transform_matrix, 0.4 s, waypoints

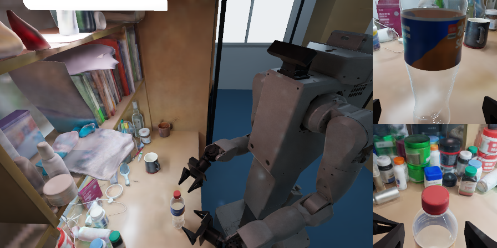R 517 13 256, 83 47 -29, 49 -87 1, 55. L 520 96 119, 57 -82 -9, -82 -57 0, 89. Base. Camera 668 501 943, -25 -79 -56, -95 31 0
right matrix: 0.249 0.495 0.833 0.517 0.147 -0.869 0.472 0.013 0.957 0.005 -0.289 0.256; gripper: 0.055
left matrix: 0.052 -0.820 0.570 0.520 -0.070 -0.573 -0.817 0.096 0.996 0.003 -0.087 0.119; gripper: 0.089
base: 0.000 0.000 0.000

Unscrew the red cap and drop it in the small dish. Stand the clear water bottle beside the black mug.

right matrix: 0.247 0.493 0.834 0.557 0.151 -0.870 0.470 0.036 0.957 0.010 -0.289 0.254; gripper: 0.056
left matrix: 0.048 -0.821 0.569 0.556 -0.063 -0.571 -0.818 0.039 0.997 0.003 -0.079 0.116
